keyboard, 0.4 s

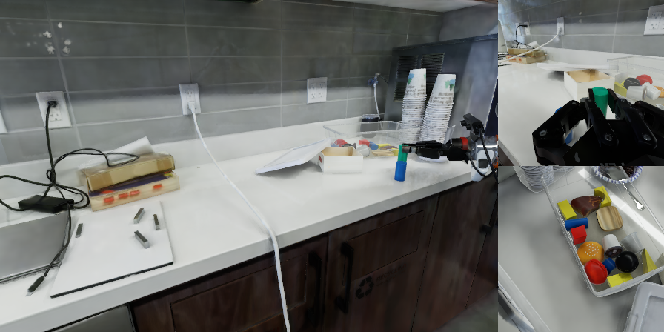R 504 237 834, -87 4 48, 48 -2 88, 27. Camera 329, -1 32 95, 100 4 0

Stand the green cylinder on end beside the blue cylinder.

> f13 x27
